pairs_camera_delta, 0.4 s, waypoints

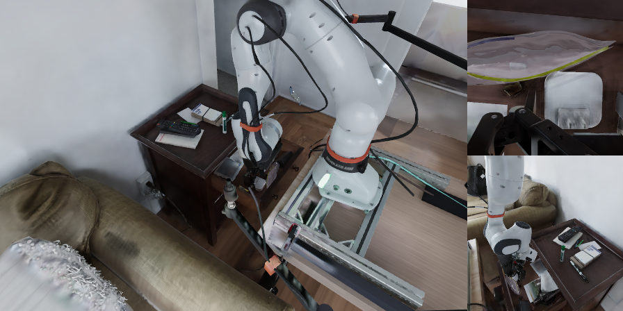R 105 116 1173, 24 77 59, -52 62 -59, 83. Camera 1090, 0 -69 -73

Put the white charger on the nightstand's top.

position x=-2 y=+0 z=+5 rotation rx=+1.0 ry=-0.9 rz=+0.8 grip=-1
